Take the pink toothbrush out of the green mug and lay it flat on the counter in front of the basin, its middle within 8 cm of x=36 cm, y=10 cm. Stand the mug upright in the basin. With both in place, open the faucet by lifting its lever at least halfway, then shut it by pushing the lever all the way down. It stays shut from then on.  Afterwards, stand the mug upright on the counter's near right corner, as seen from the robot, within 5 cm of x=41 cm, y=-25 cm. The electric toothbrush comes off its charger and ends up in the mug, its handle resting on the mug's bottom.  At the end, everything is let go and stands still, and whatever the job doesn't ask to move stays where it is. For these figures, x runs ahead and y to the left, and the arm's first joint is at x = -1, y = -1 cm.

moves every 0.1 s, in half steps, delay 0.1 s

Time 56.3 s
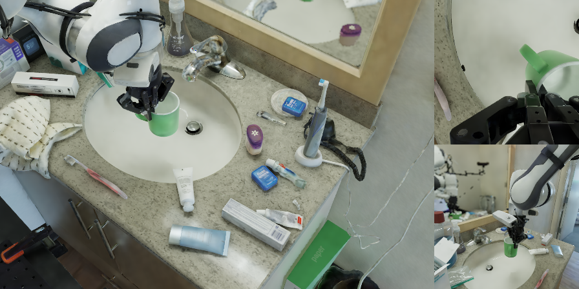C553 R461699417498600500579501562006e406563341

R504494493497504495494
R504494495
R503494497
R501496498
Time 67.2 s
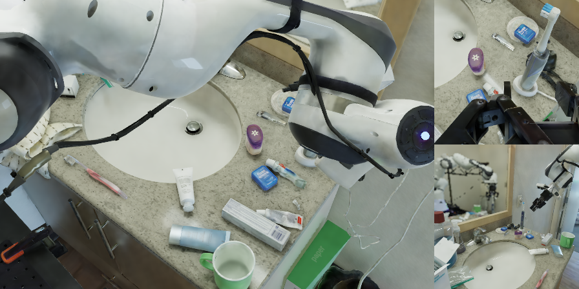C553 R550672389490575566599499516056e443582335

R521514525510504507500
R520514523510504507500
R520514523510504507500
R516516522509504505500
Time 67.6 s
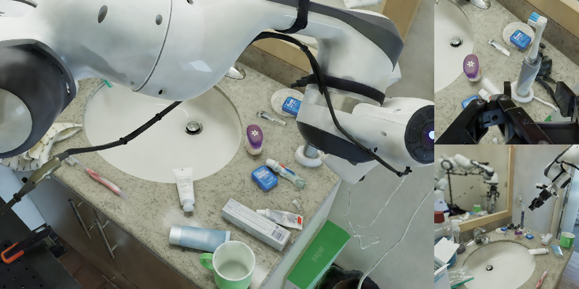C553 R552671392490573567599500515056e445584335

R512516516509504505500
R509518513506504506500
R505518510506504506500
R505516510506502506500
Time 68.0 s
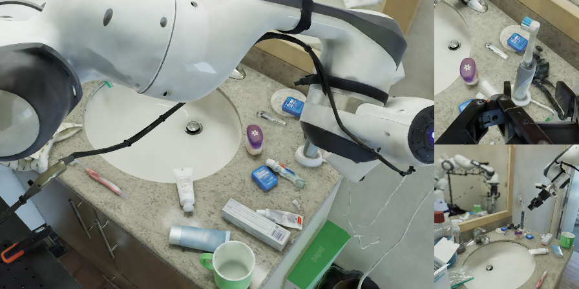C553 R553671393490572568599500515056e446585335

R503516509507502504500
R505516506505502504500
R503512503
R501506502
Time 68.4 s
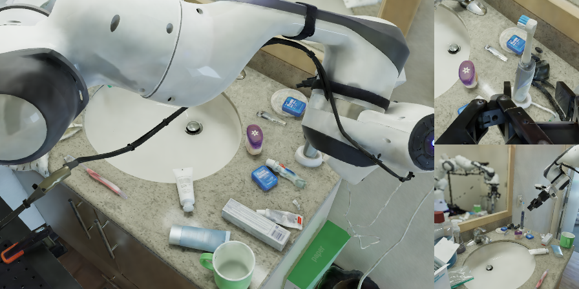C553 R553673394489571570599502513056e448586335

hold
R499496502
R498496499
hold
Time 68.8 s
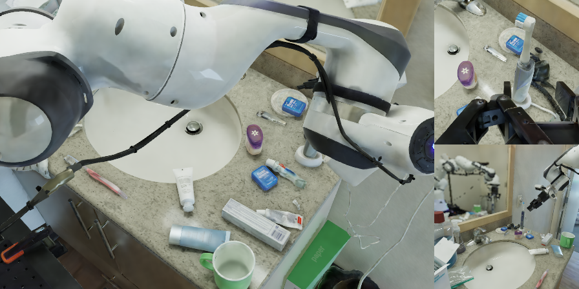C553 R554674394489570570599502513056e448587335

R497498497
R497500497
R497500497
R497500497
R497500497
R497500497
R492514512499500498500
R488528526499500496500
R486542540500500494500
R488548545499500491500
R493550542499500491500
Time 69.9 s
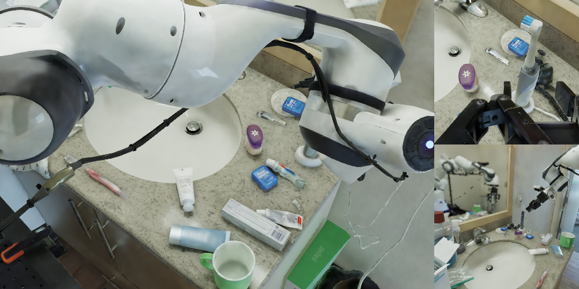C553 R551677398489570571599502514056e448588336

R498544533499500491500
R503538526498502493500
R507532519498502493500
R507528517498502493500
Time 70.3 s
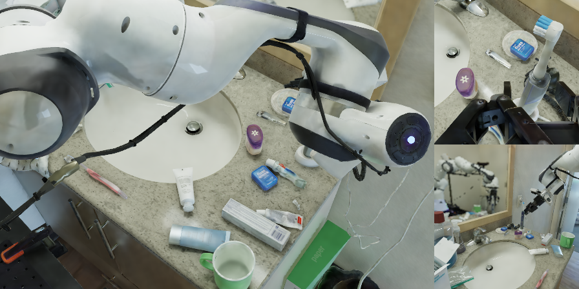C553 R550681403489570571599501514056e448589339

R507526517498502493500
R509524517498502493500
R509524517498500493500
R510522516498500493500
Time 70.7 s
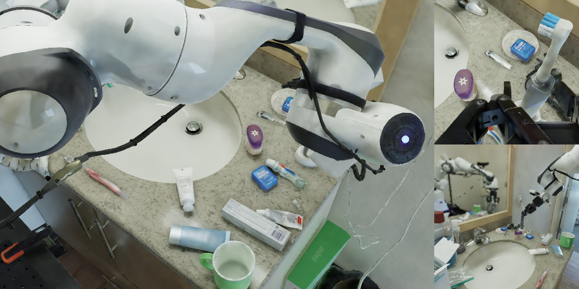C553 R549683404489570570599502514056e448590339

R511518512499500491500
R514516509499502491500
R514512509499502491500
R513512506498502493500
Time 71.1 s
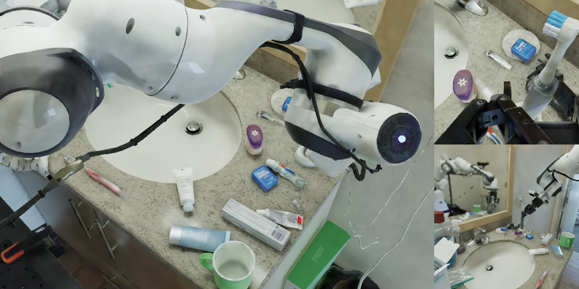C553 R549684405489570570599501514056e448590340

R511512505498500493500
R511512505498500493500
R509510505
R507508504
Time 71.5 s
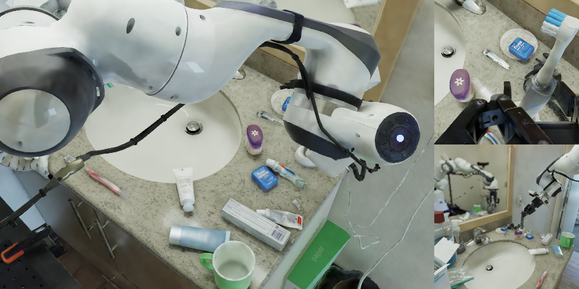C553 R550685405491571570599499514056e448591340

R505504504
hold
R504498499
R502496499
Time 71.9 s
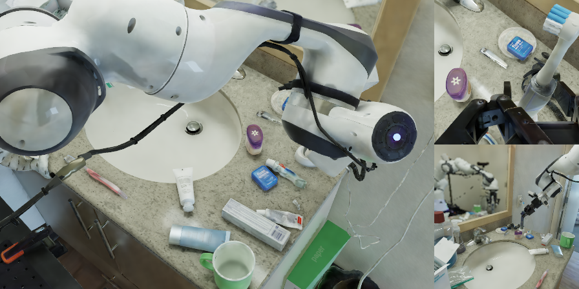C553 R551686406491571570599498514056e448591341

hold
hold
hold
hold
R501500498500500500460
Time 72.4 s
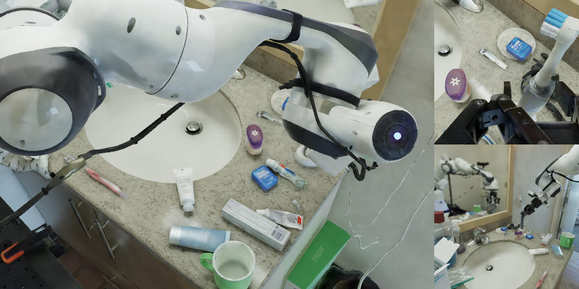C553 R551686406492571570599498514056e448591341

R501500498500500500460
R501500498500500500460
R499500498500500500460
R498500499500500500468
